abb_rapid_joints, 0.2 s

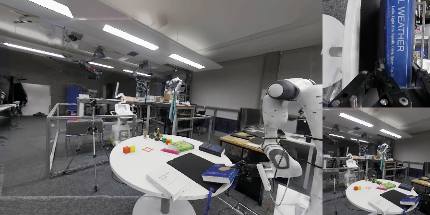R joints -3 19 -29 -167 128 104 -80, 386 -68 83, 86 31 -40, 41 2 91, 39. Camera 149 872 548, 74 -67 -7, -67 -74 8
MoveAbsJ [-3.3,19.2,-29.1,-166.8,128.2,104.1,-80.4], vmax, fine, tool0;
g_MoveTo 39.0;

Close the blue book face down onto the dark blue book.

MoveAbsJ [-3.4,19.3,-29.0,-166.5,128.4,103.9,-80.2], vmax, fine, tool0;
g_MoveTo 0.3;
